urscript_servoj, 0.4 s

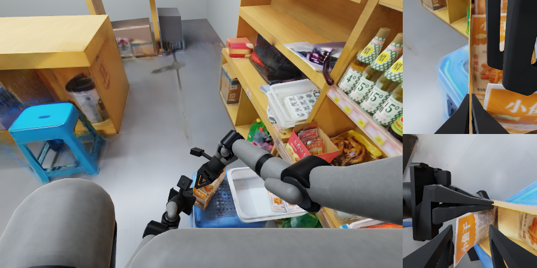R joints -21 -10 -26 -46 -23 46 -69, 458 69 123, -32 59 -74, 69 -39 -60, 39. L joints 23 18 -11 -85 -5 -8 -19, 459 99 72, 76 -47 -45, -53 -85 -1, 2. Torso joints 520. Base. Camera 61 59 805, 70 1 -72, 0 -100 0
servoj([-0.3709, -0.1723, -0.4452, -0.8052, -0.3958, 0.8020, -1.1996]) # right
rq_move(146) # right
servoj([0.4027, 0.3103, -0.1839, -1.4918, -0.0870, -0.1451, -0.3278]) # left
rq_move(249) # left
set_torso([0.520])
set_base([0.000, 0.000, 0.0000])

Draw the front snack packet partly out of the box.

servoj([-0.3605, -0.1498, -0.4642, -0.8179, -0.3813, 0.8203, -1.1994]) # right
rq_move(147) # right
servoj([0.4008, 0.3108, -0.1885, -1.4965, -0.0897, -0.1395, -0.3281]) # left
rq_move(255) # left
set_base([0.000, 0.000, -0.0002])
